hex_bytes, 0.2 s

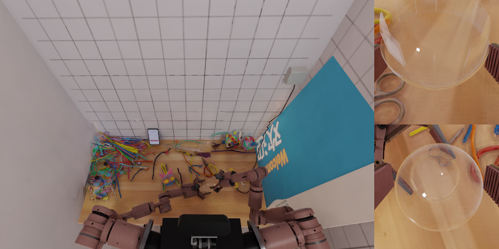R 141 1239 425, -49 85 20, 37 0 93, 76. L 116 1338 426, 84 45 30, 34 -1 -94, 81. Camera 1364, -1 82 57, 100 2 0

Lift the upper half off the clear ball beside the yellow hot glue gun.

6D985273E6837FCA661EA8017F1756800800800001
